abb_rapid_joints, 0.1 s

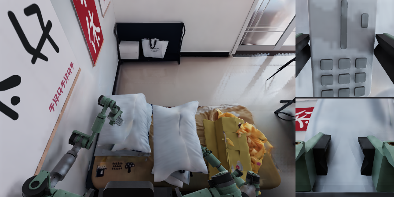R joints 106 -54 -146 -29 36 -81 124, 460 -501 324, 75 64 15, 10 11 -99, 24. L joints 19 88 98 63 -9 -117 100, 622 195 495, 28 10 -96, 81 -55 18, 65. Camera -109 -61 1609, 65 0 -76, 0 -100 0
T_ROB_R: MoveAbsJ [106.3,-53.5,-145.7,-28.6,35.5,-81.0,124.1], vmax, fine, tool0;
T_ROB_R: g_MoveTo 23.7;
T_ROB_L: MoveAbsJ [19.1,88.4,98.1,63.3,-9.0,-116.8,99.6], vmax, fine, tool0;
T_ROB_L: g_MoveTo 65.3;

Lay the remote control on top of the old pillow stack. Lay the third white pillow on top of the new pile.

T_ROB_R: MoveAbsJ [106.0,-53.4,-145.3,-29.3,35.5,-80.3,121.8], vmax, fine, tool0;
T_ROB_R: g_MoveTo 0.0;
T_ROB_L: MoveAbsJ [19.7,88.4,98.1,60.0,-9.7,-114.2,101.2], vmax, fine, tool0;
T_ROB_L: g_MoveTo 52.4;
